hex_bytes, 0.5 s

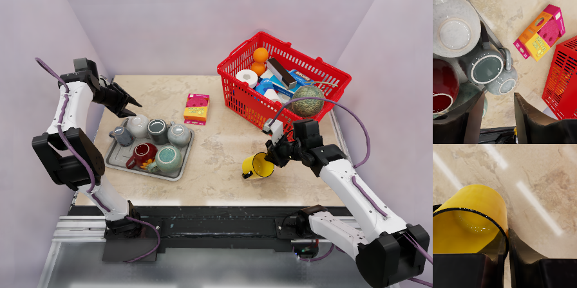R 187 710 336, -57 71 41, 65 8 76, 6. L -307 662 514, 31 85 43, 59 -52 62, 36. Camera 855, 0 88 48, 100 0 0

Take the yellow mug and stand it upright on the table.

6678C26F47304E27F7FFFA8D724972AE893F7C9966
